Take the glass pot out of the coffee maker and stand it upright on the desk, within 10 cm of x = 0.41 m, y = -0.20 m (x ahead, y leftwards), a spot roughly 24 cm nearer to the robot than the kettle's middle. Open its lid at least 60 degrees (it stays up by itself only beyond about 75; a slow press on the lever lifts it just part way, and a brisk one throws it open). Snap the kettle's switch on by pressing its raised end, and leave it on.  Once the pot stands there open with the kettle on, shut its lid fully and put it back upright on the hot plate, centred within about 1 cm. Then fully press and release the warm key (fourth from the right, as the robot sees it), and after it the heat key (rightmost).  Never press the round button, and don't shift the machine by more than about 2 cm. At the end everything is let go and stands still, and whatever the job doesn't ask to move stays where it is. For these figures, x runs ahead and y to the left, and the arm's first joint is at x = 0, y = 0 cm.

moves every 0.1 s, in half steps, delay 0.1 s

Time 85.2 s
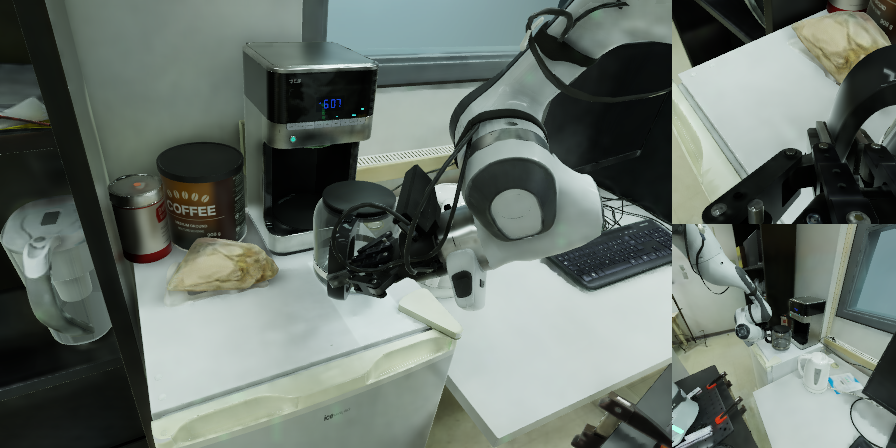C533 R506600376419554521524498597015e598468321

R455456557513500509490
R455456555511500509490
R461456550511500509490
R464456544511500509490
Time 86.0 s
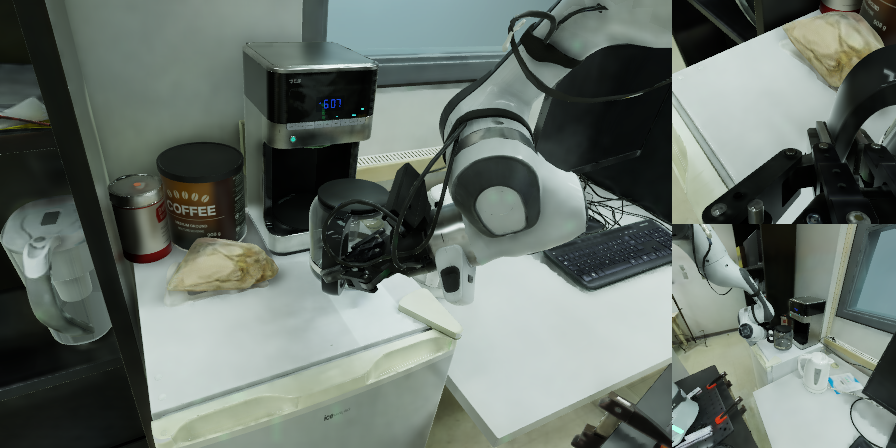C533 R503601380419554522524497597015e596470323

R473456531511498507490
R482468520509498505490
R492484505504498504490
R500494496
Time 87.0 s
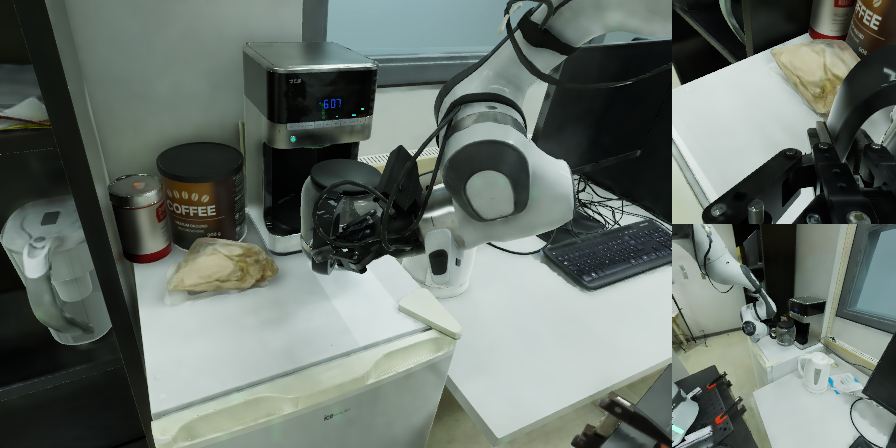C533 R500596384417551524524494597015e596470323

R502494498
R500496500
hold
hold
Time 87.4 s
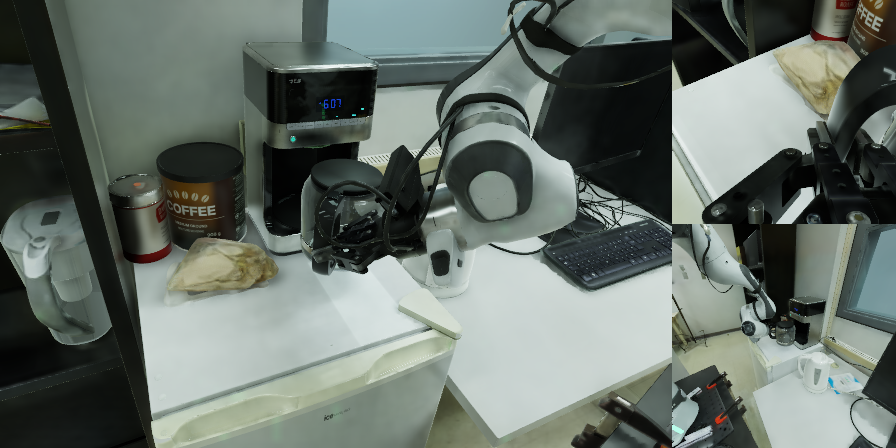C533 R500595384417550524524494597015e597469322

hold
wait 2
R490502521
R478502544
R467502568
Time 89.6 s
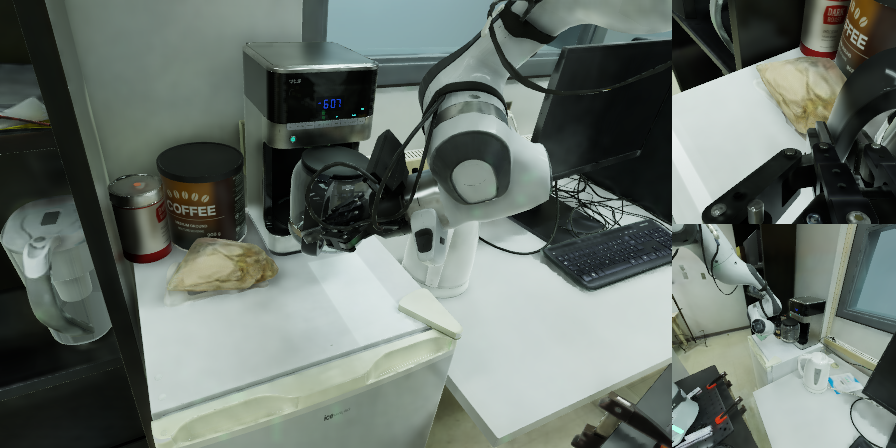C533 R495593393415549522521493597016e594472326

hold
hold
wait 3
R502516504498504498490
R504530504498508496490
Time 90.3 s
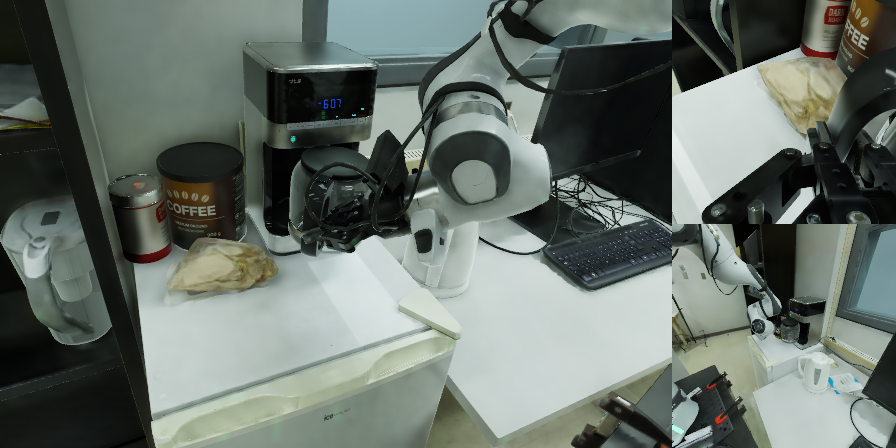C533 R495593393415548522522493597016e594472326

R499530512498508496490
R492526521498504496490
R482520538
R473516555
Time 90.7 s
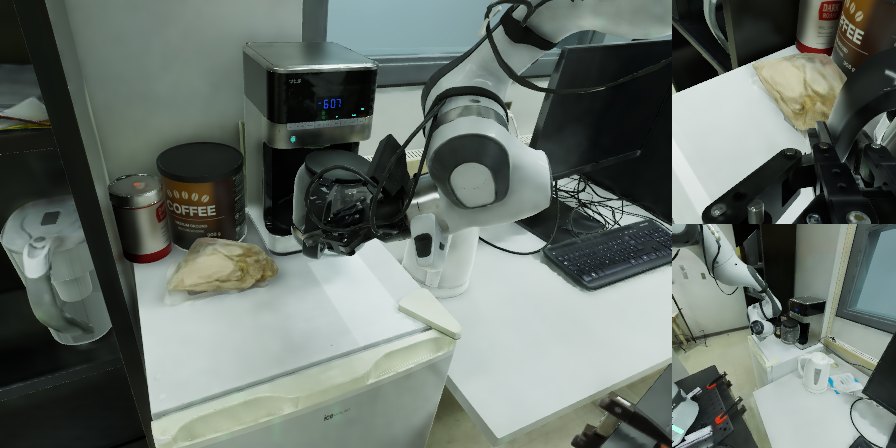C533 R496595394416548524524493597016e593473327

R465516568
R461520576497500494490
R456520585497502494490
R455516593497502494490
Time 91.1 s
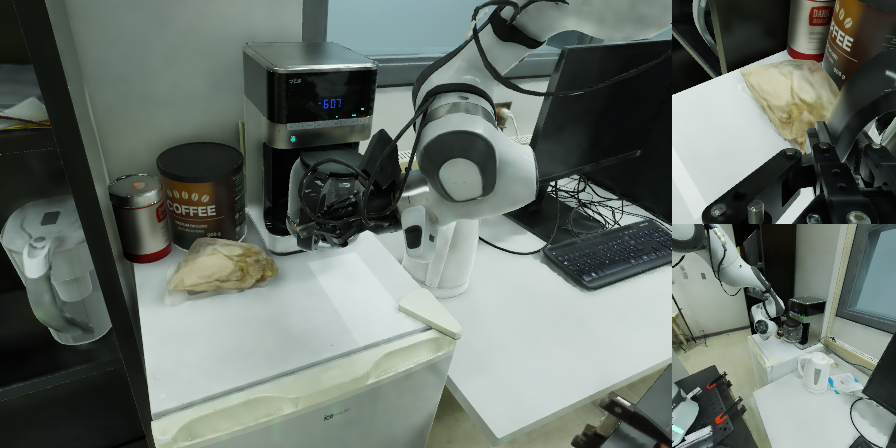C533 R492594401416547525524493597016e592476330

R465518574497502494490
R467520568495502494490
R470522559495502494490
R472522557495500492490
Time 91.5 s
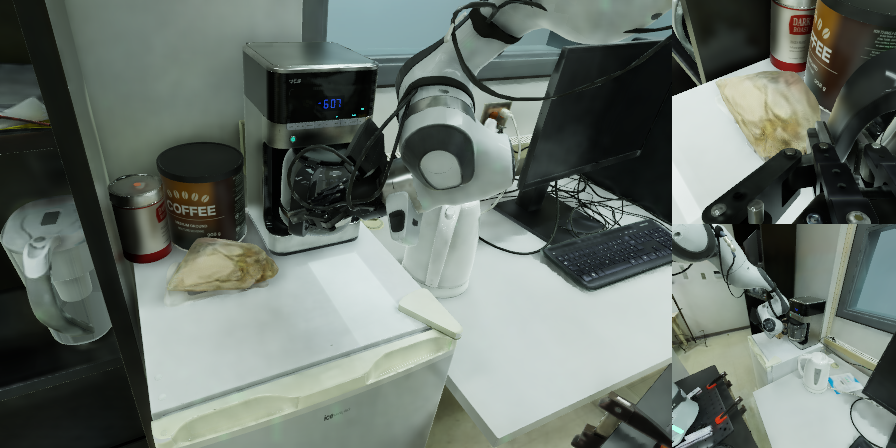C533 R488594409415547525524492597016e589479334

R477522547495500492490
R480520544495502494490
R482520540497502494490
R482520540497502494490
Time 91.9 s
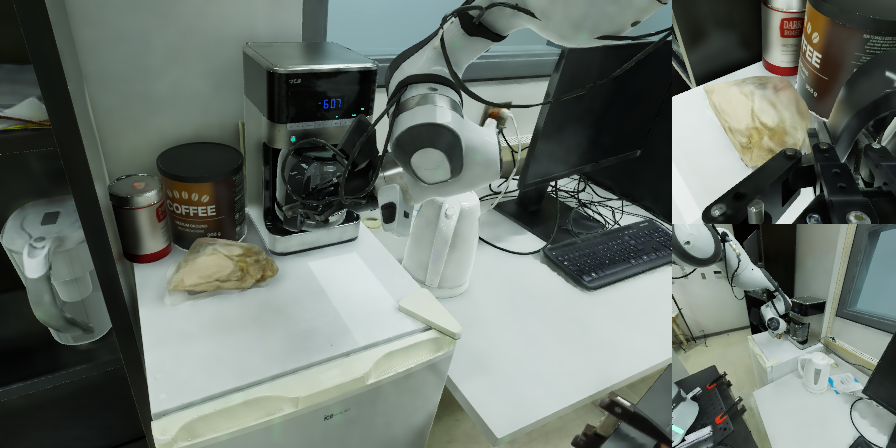C533 R486594413415547524524493597016e588482336

R484520538495502494490
R484520538495502494490
R487522533495502492490
R487522531493502495490
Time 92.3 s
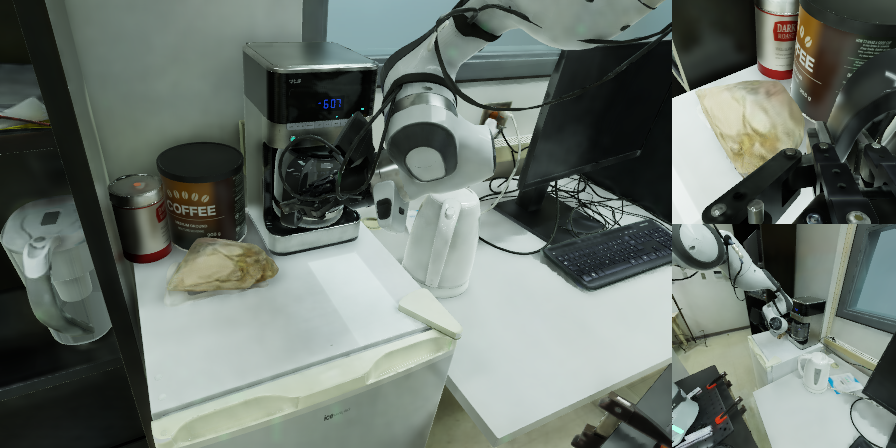C533 R484594416415547524524493597016e587483337

R487524531489502495490
R489522527491502495490
R490522525493502495490
R492522521495502494490
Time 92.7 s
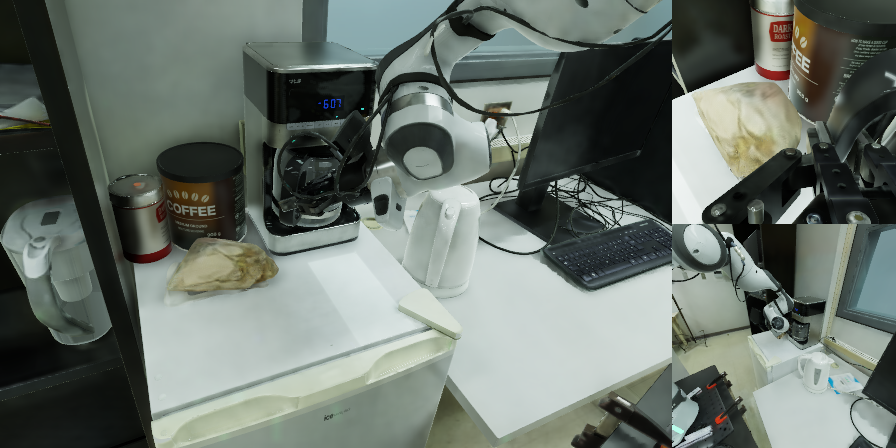C533 R484594417415548523524495597016e587484338

R494520519495502494490
R494520517495502494490
R494520517495502494490
R494518517495502494490
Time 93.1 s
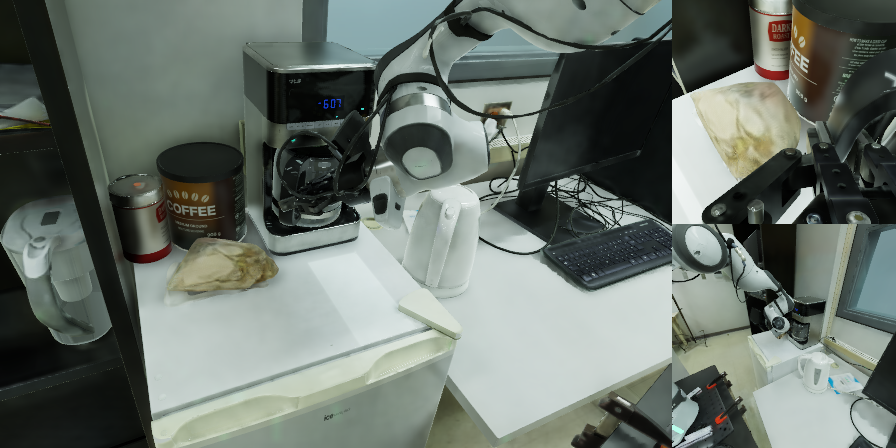C533 R483594418415548523524496597016e586485339

R495520513
R499520508
R503518506
R506516503
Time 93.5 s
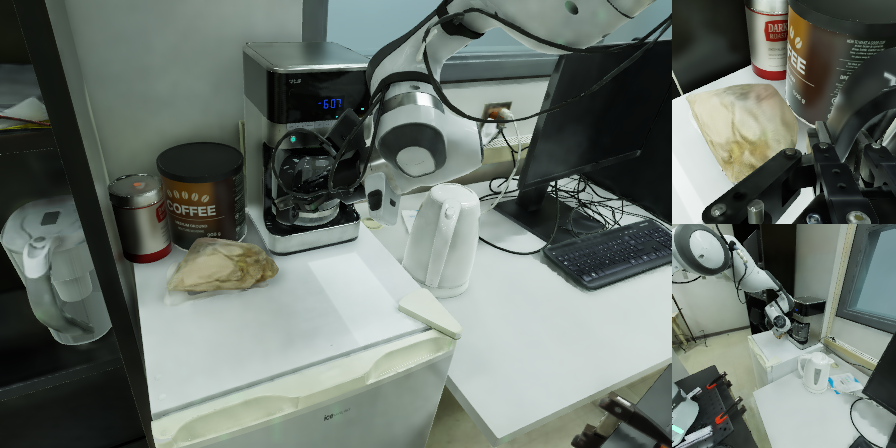C533 R482595419416549523524497597016e585486339

R508514503
R510512503
R512510503
R512510503
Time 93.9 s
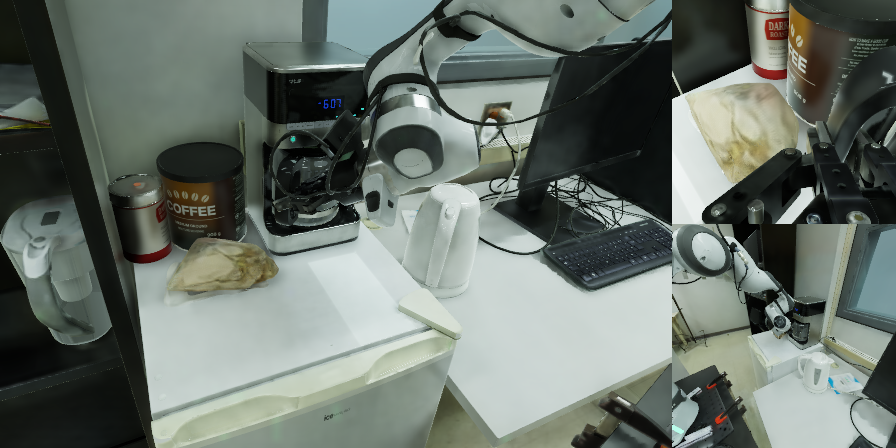C533 R481596419416550523524497597016e585487340

R512510503
R512510503
R512510503
R510508503
R510506501
R508506501
R508506501
R508506501
R508506501
R508506501
R508506501
R508506501
R508506501
R508506501
R508506501500500500519
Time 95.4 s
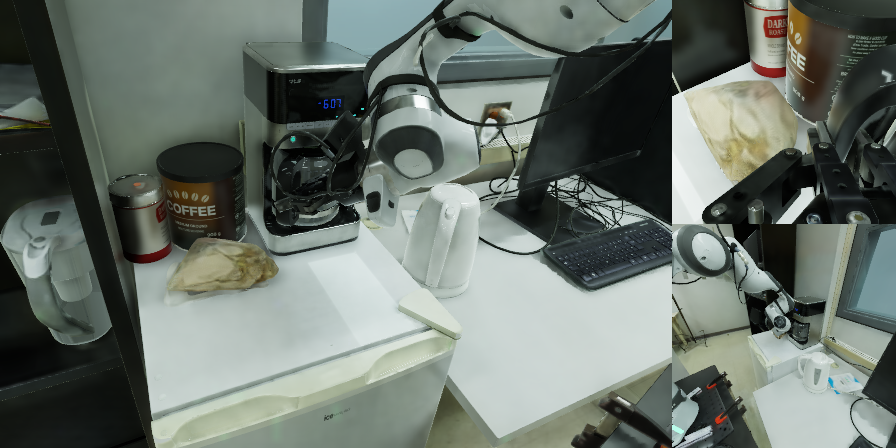C533 R482596420416550523524496597015e585487340

R508506501500500500519
R508506501500500500519
R501502494498500500510
R497500488
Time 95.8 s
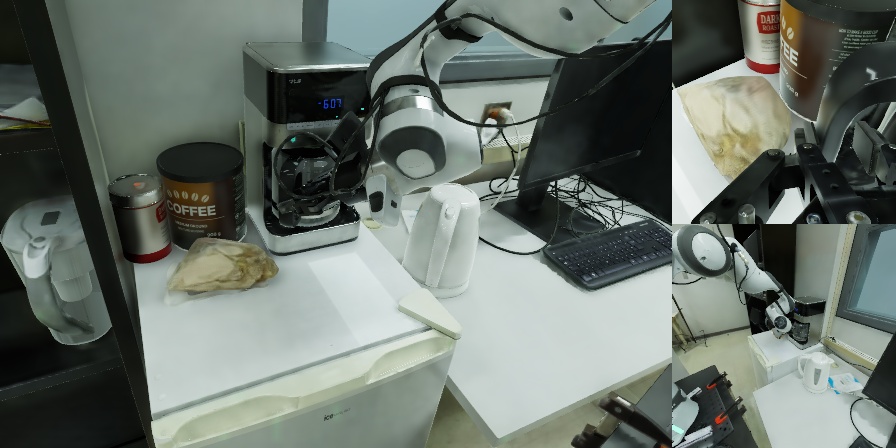C533 R483597421417550524525496597034e585487340

R495502488
R495502488
R495502488
R495502488
R495502488
R495502488
R495502488
R522492478
R549482469
R553480469
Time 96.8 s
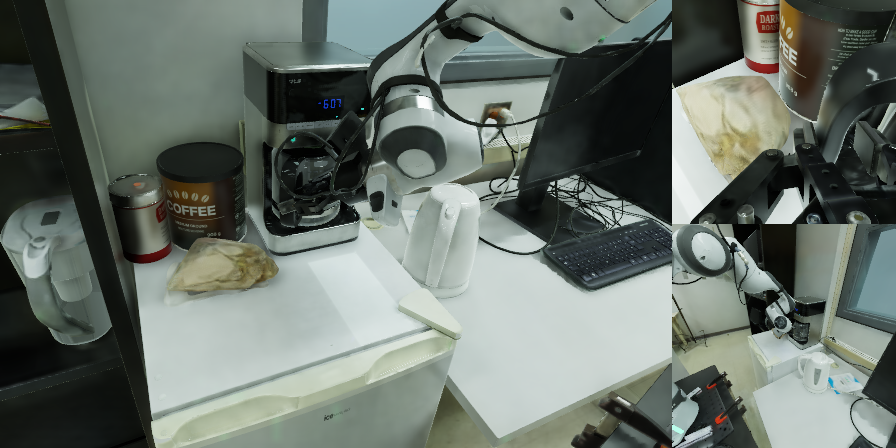C533 R485597422417551524526496597034e586486340

R566464457
R575452446
R565448445500494504500
R564420441503496510500
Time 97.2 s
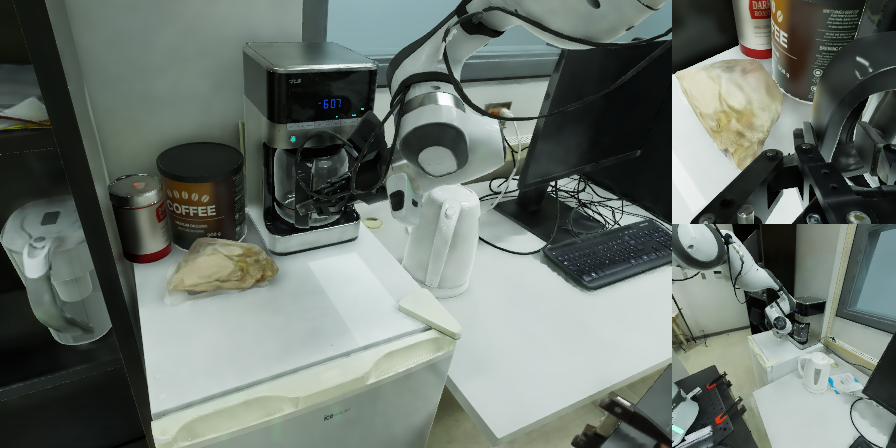C533 R495596421419553525528497596035e590481337

R562394436503498514500
R551380445506506523487
R542378456511516531487
R535386464514524539479
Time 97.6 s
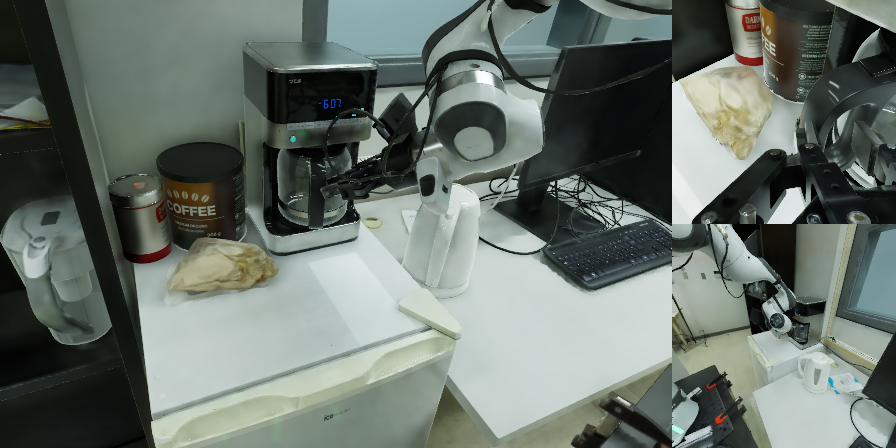C533 R504583420418547531534497594022e597474331

R532396475516528541489
R528408479516526539480
R524414483516526537489
R511436487513516525490
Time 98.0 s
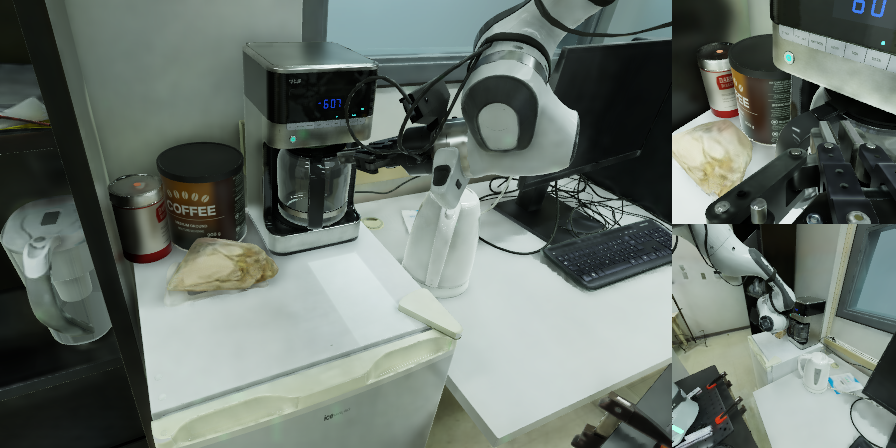C533 R509570424418530548551500586001e602469326

R499454486510508515500
R488468485509502509500
R484476483509500507500
R480480486509498505500
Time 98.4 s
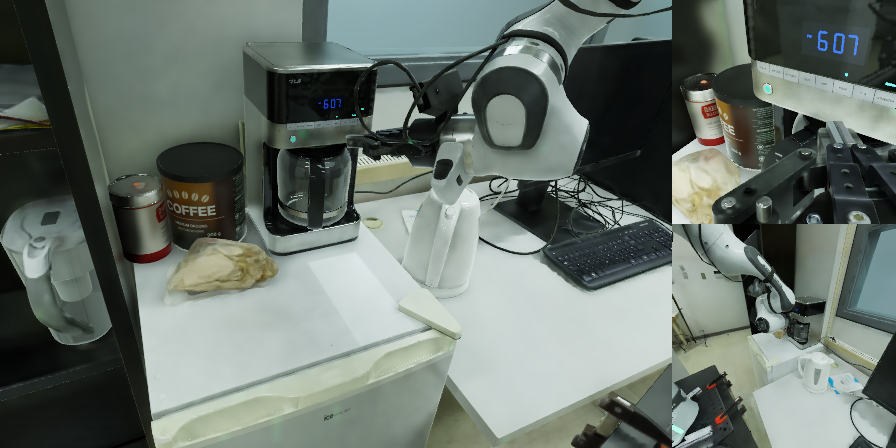C533 R510566426419525553555502584000e604468325

R479482490507498505500
R477482492507498505500
R477488490506498503500
R479494486504498504500
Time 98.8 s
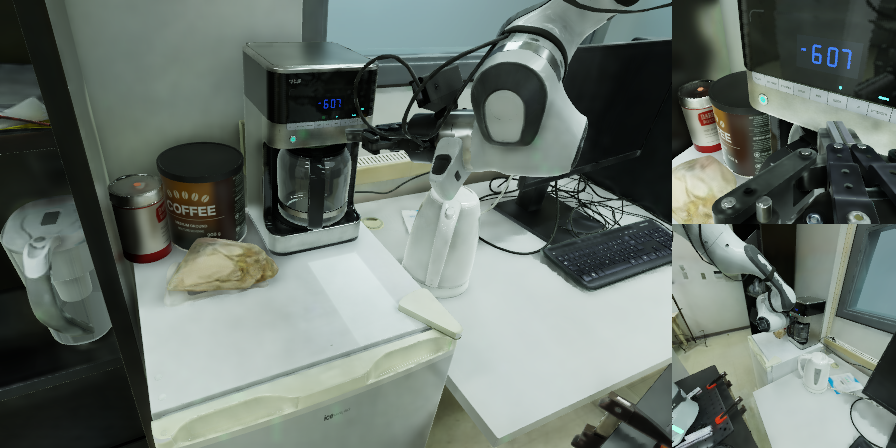C533 R510564428419523553555501584000e604468325

R480498482
R482500480
R482500480
R482498480
R482498480
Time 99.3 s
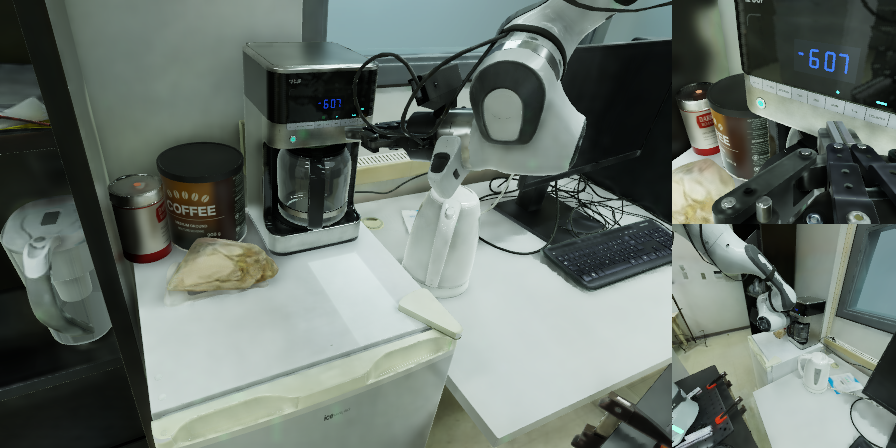C533 R509564428419522554555501583000e604468325

R486498481
R493500487
R501500492
R506500497
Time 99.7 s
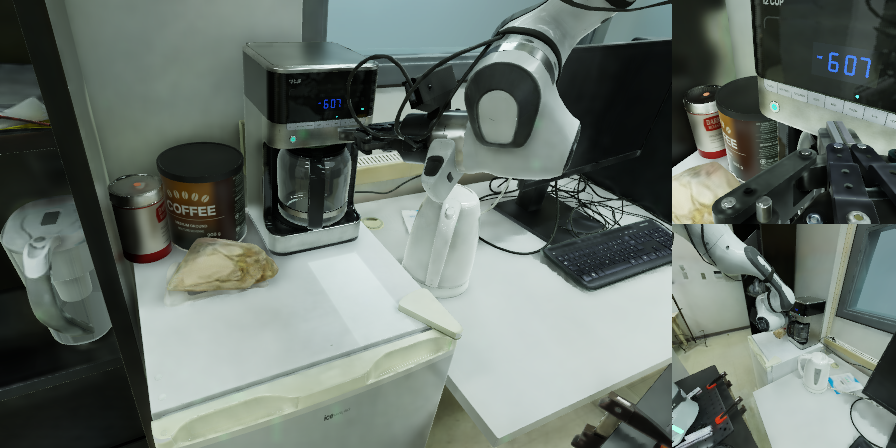C533 R506564426418521553554500584000e603468325

R506498499
R504498500
R502496498
R500496498
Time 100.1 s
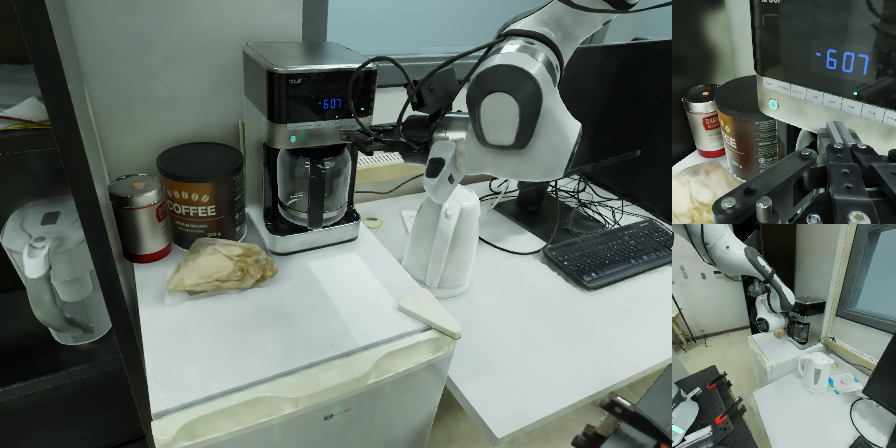C533 R507564426418521553554500584000e604468325

R500496498
R502496498
R502496498
R502496498
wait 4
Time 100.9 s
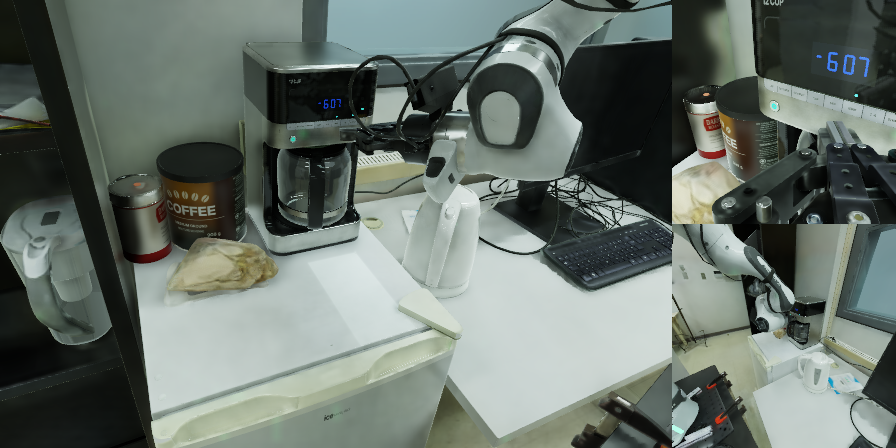C533 R507563426418521553554500584000e604468325

hold
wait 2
R519524506497494494500
R537546510495488488500
R544554514495486486500
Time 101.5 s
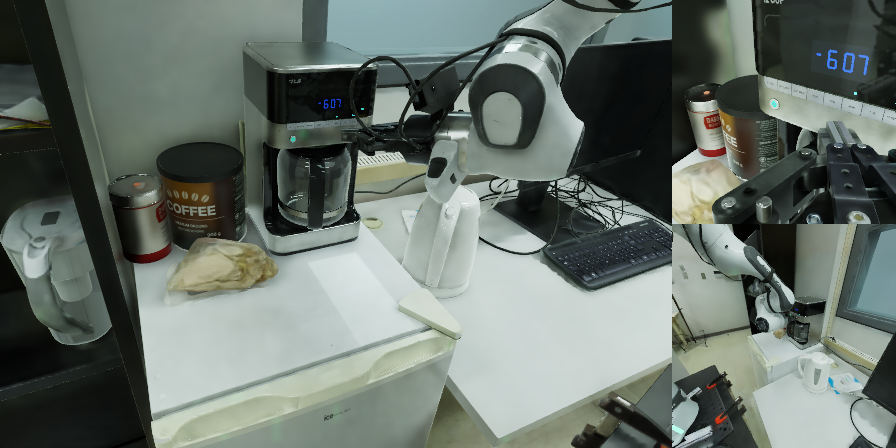C533 R509565426417523551552499585000e604468325

R550566519490482485500
R548576521488480485500
R538570518489482487500
R533576527489482487500
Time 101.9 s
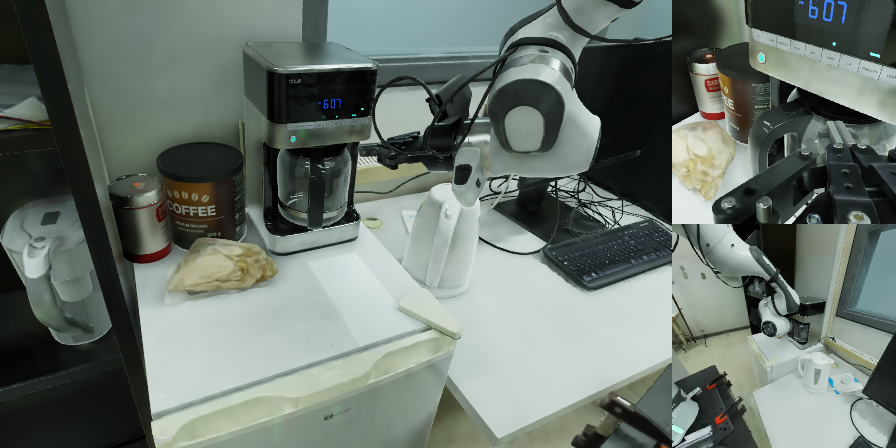C533 R517572427416530545546497589000e606469328

R527582533488480485500
R515566533491484487500
R507572546491482487500
R499578552488480485500
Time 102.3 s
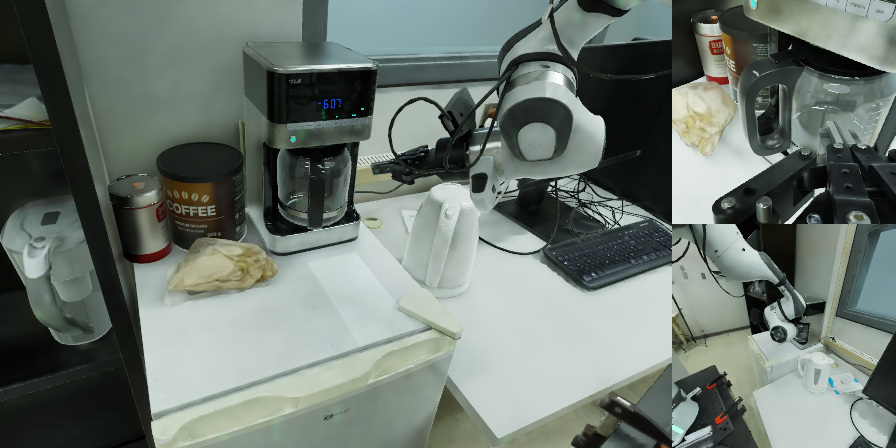C533 R523582429415539536537496593000e605472334

R490584561488480483500
R486584566488482483500
R482578562490484485500
R485560550491488489500
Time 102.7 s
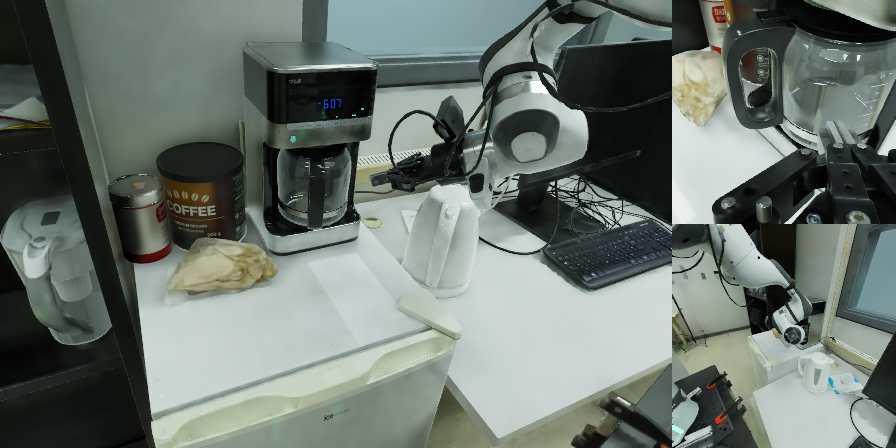C533 R523591435415546526528497596000e603478340

R486552546493490491500
R488546539493492491500
R490542537493492493500
R491540535493494493500
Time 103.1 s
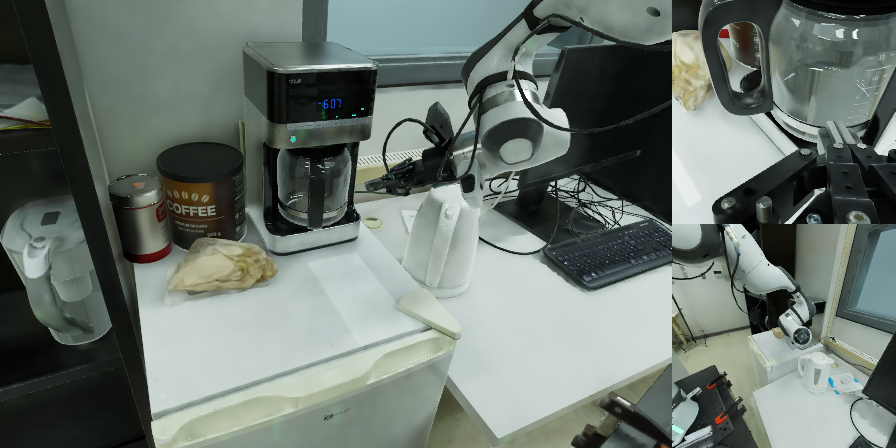C533 R522596439416550521523498597000e600483345

R491538531493494493500
R493536529493494493500
R493534527495494492500
R493534527495494492500
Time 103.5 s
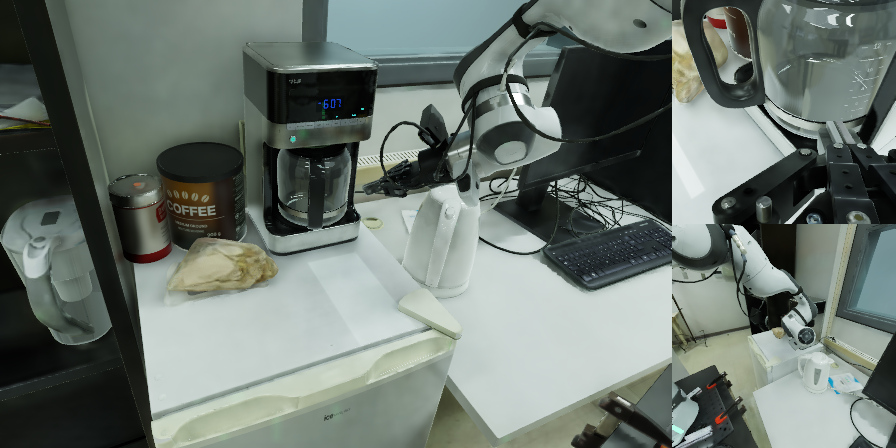C533 R521598442417552519521498598000e599485348

R492532523495494494500
R492528519495496494500
R493524515496498496500
R495520513496498496500
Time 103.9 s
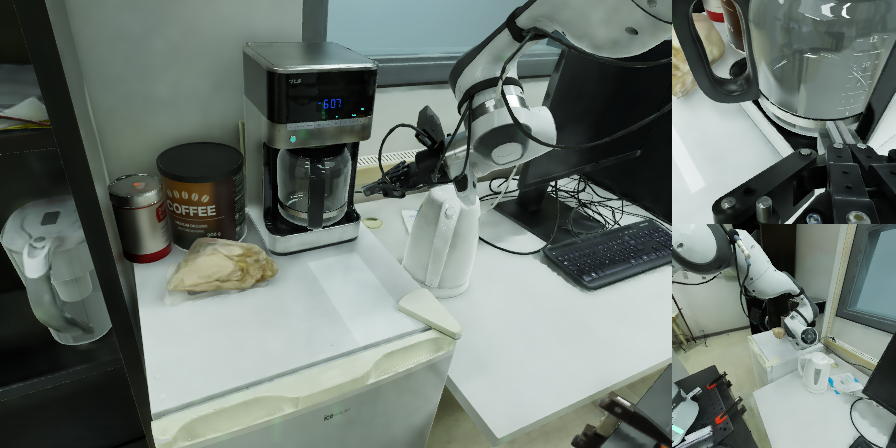C533 R521600443417553518520498598000e599487349

R495518513496498496500
R495518513496498496500
R495516511
R495514507
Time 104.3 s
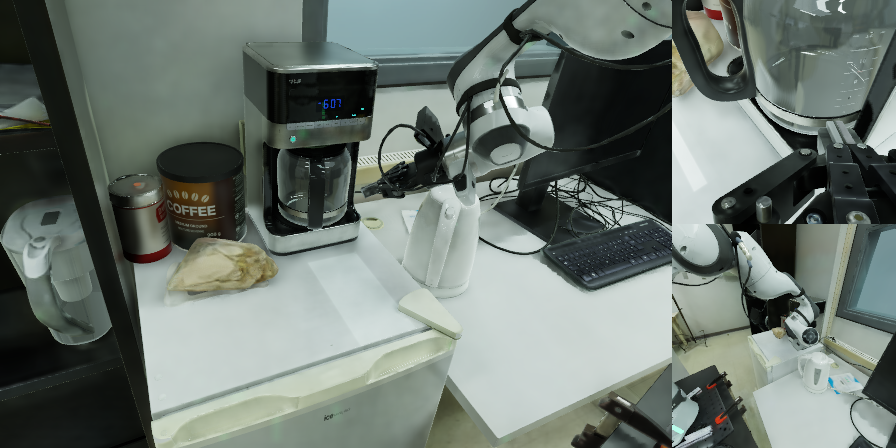C533 R521601444418554517520499598000e598488350

R496508502
hold
hold
R502496500
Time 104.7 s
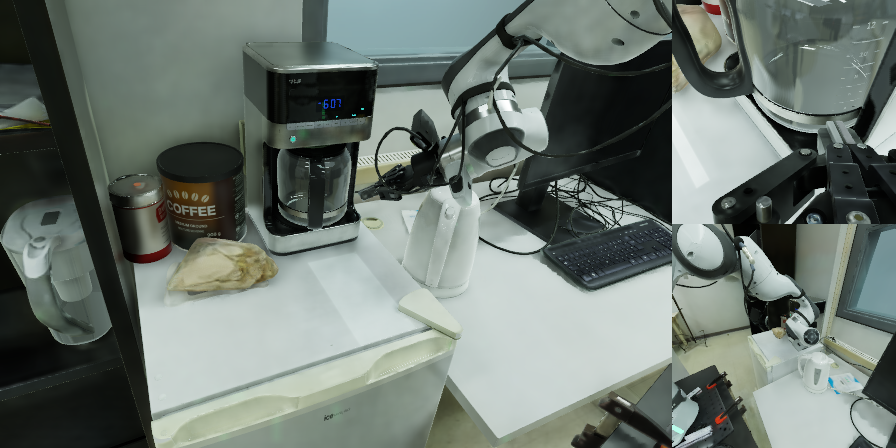C533 R520603445418555516519500598000e597490350

R502496498
R502496498
R502496498
R502496498
R502496498
R502496498
R502496498
R490496497
R478496498
R476496500
R472498503
R474502505
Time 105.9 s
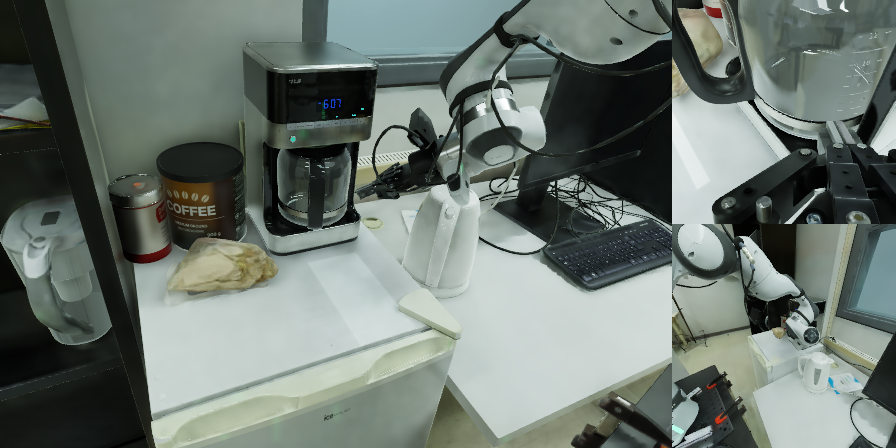C533 R518602444417554516518500598000e596490350

R475504507
R481508508
R481510510
R479514512
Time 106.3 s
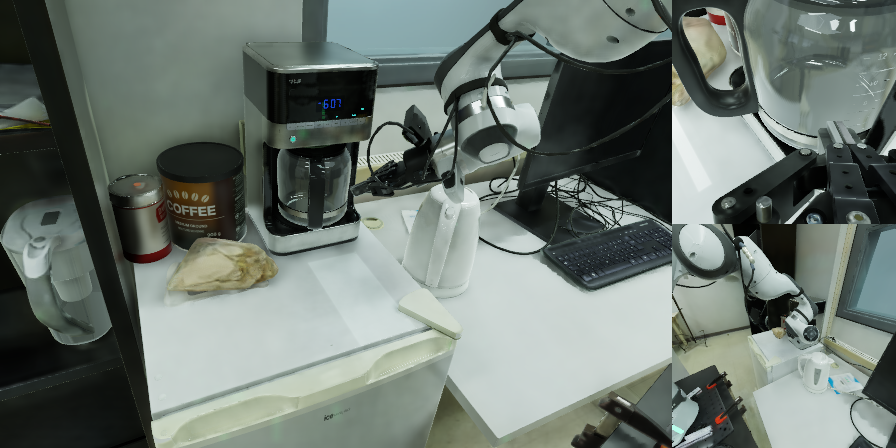C533 R515601444417554515518500598000e595490350

R477516512
R481516512
R483516512
R483516512
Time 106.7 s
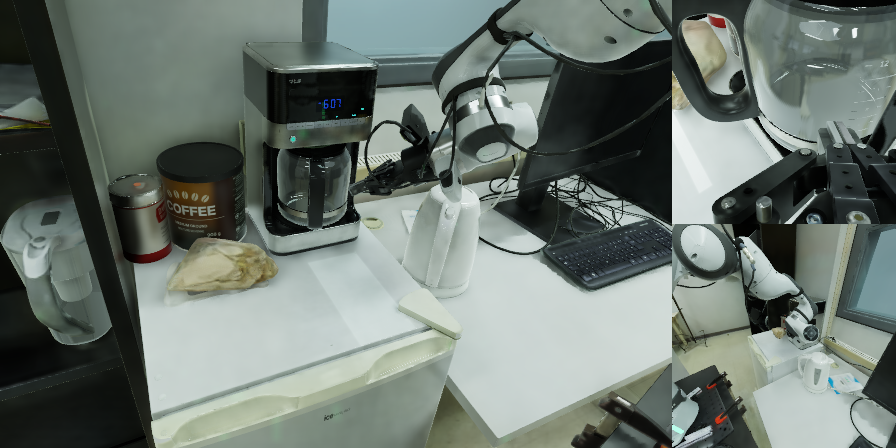C533 R515600444417554515518500598000e595490350

R483516512
R483516512
R483516512
R485516510
R485516508
R484512504
R486510501
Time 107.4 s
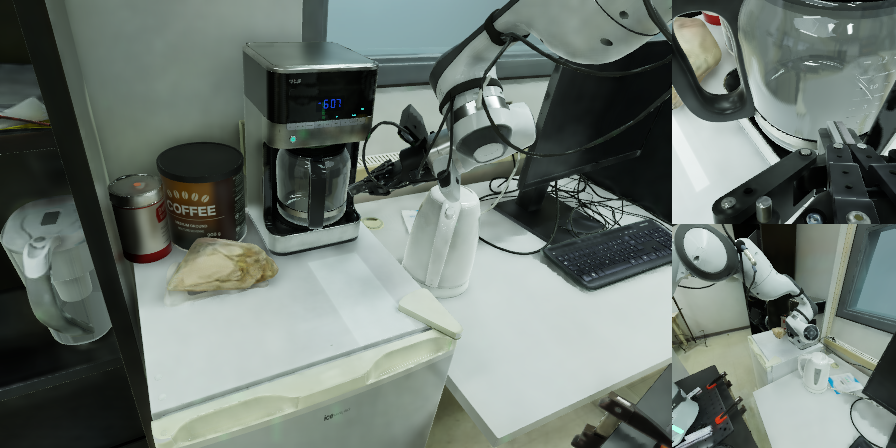C533 R514601446418554516519500598000e595491350

R488508499
R488508499
R488508499
R488508499
R488508499
R488508499
R488508499
R488508499
R488508499
R488508499
R488508499
R482508498
R476508498
R472510499
R472508499
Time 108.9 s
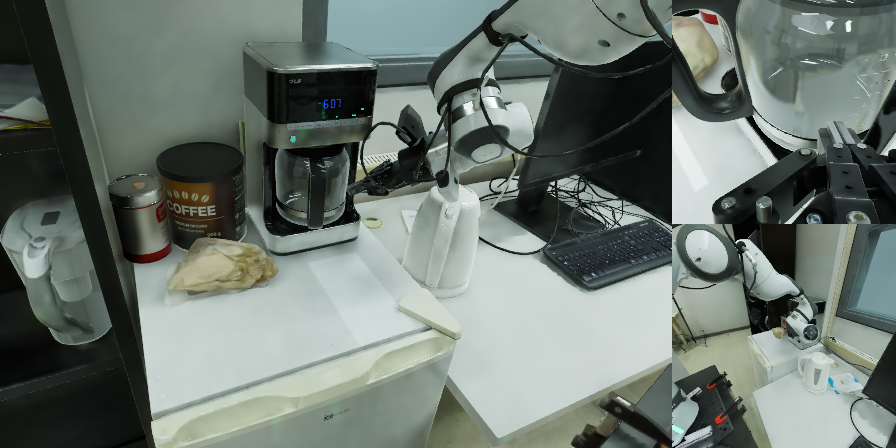C533 R513602446418555516519499598000e594492351

R476508496
R480508496
R481508494
R483508494
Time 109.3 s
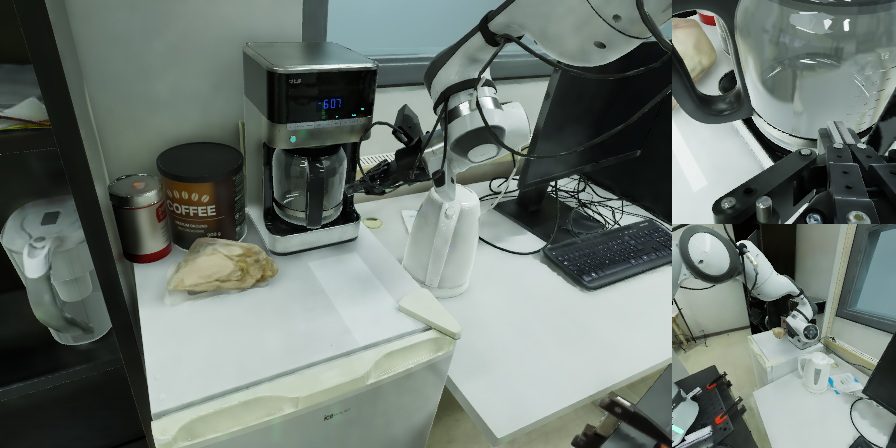C533 R513602446418555517520499598000e594492351

R483508494
R483508494
R483508494
R483508494
R483508494
R483508494
R483508494
R483508494
R511502489
R540494482
R540494482
R558478472500502504500
R569458463503504508500
R548422439508514517500
R522388419513522527500
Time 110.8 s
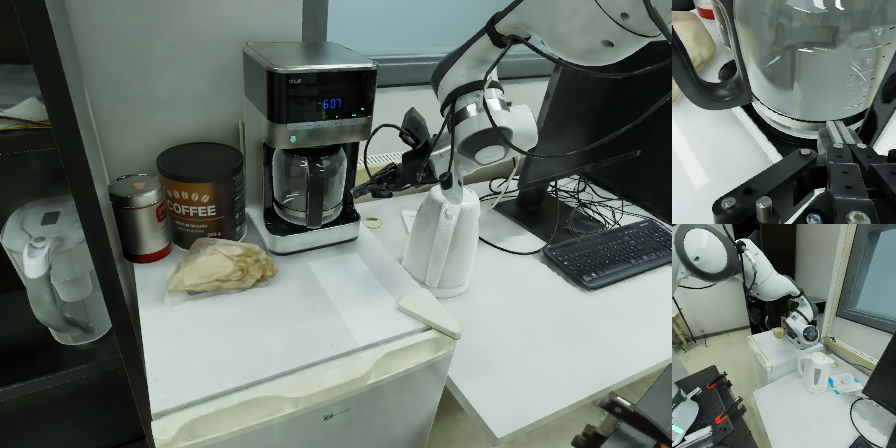C533 R518601445418554519523501597000e596488349

R500368400515528531500
R493364388517532530500
R497366388517534528500
R503372389517536526500
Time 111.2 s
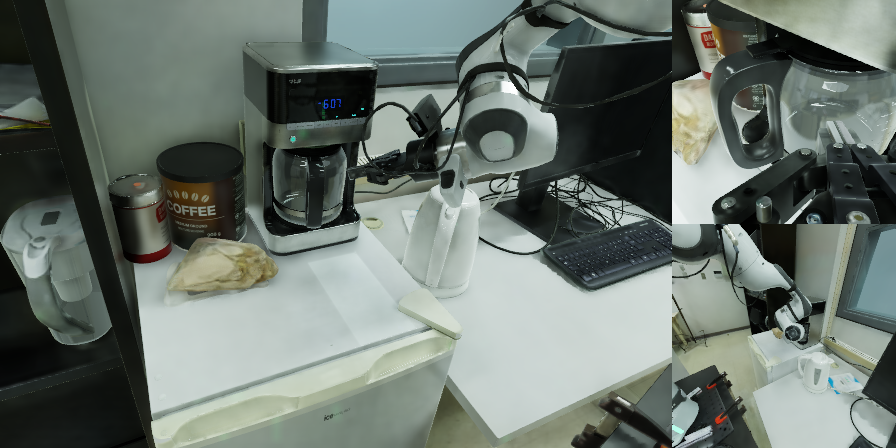C533 R511583434414536535538501593000e600478339

R506382403516534522500
R508388419516534521500
R514418454513524513500
R522446482511514507500
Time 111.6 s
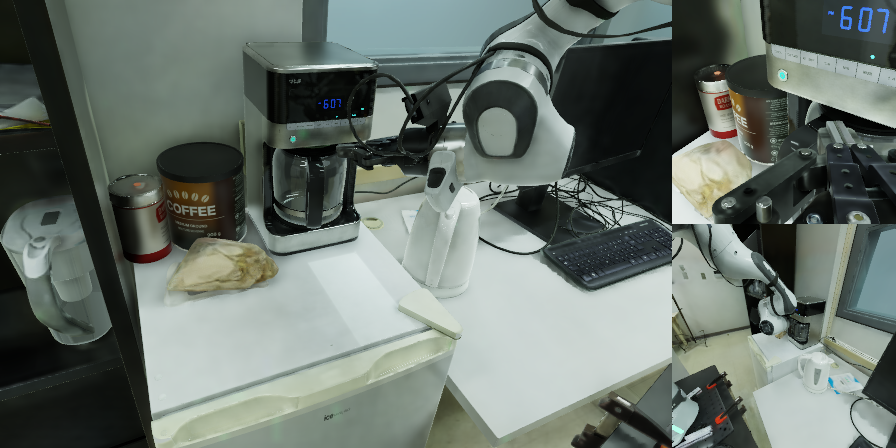C533 R505568423416524549551503586000e603470328

R529470505510510501500
R530484517508508499500
R526488520508508499500
R522486524508508499500
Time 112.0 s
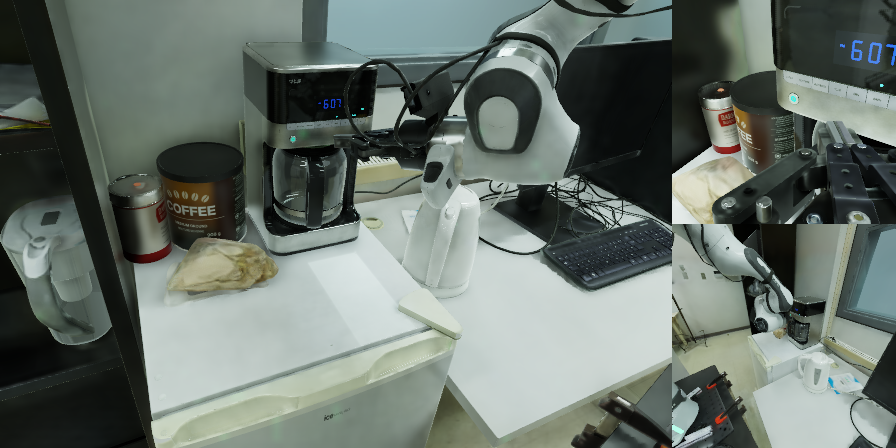C533 R505565422416522550552503585000e604468325

R521486528508508499500
R521490526508508497500
R522494524506508497500
R524498520506508497500
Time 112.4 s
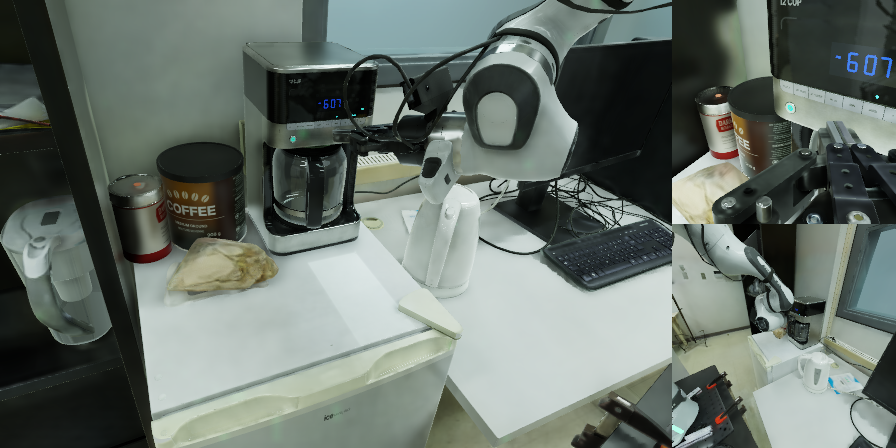C533 R504563424416521550552503585000e604468325

R526500518506508497500
R526502518506508497500
R526500518506506497500
R523500514504506498500
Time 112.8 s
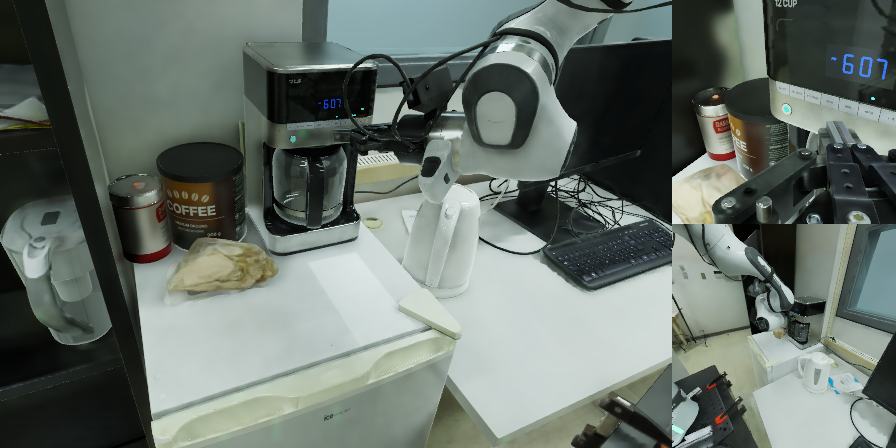C533 R505563425417521552553502585000e604468325

R517500506
R508500499
R503500494
R501500492
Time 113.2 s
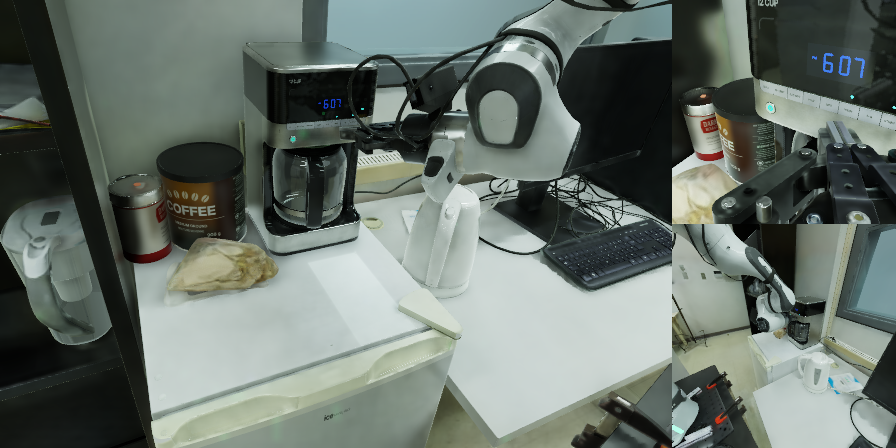C533 R507564427418521554555500584000e604468326

R501500492
R501498494
R499496494
R500494496
